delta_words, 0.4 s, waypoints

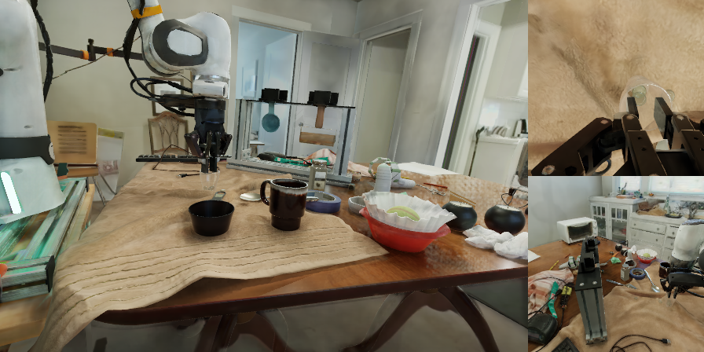R -131 138 653, 0 100 -1, 63 1 78, 19. Camera 210, 2 22 97, 100 -8 0

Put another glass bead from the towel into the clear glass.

R right 7 up 28 away 7 ccw 1 open 2
